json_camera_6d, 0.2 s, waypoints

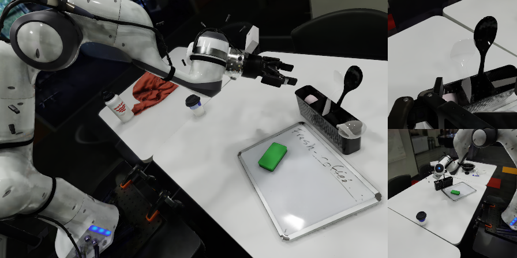R 320 -170 696, 97 23 -8, -21 65 -73, 89. Camera 684, -42 -66 -62
{"arm": {"position": [0.320, -0.170, 0.696], "rotation": [0.115, -0.726, -0.678, -0.212, 0.649, -0.731], "gripper": 0.089}}

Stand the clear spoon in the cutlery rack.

{"arm": {"position": [0.309, -0.165, 0.690], "rotation": [0.114, -0.730, -0.674, -0.230, 0.640, -0.733], "gripper": 0.089}}
